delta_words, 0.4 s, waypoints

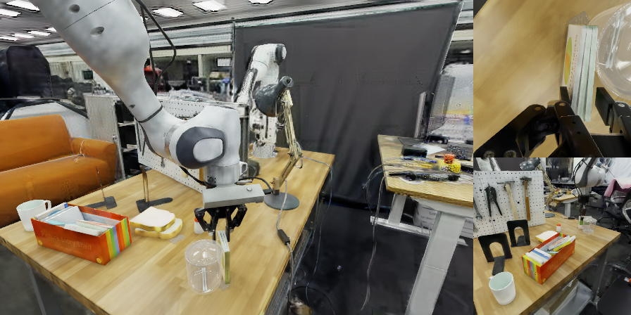R -38 394 531, -1 100 -2, -96 -2 -27, 32. Camera 486, 0 30 95, 100 -1 0

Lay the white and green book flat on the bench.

R right 2 down 2 away 5 tipaway 1 ccw 1 tipright 1 open 1
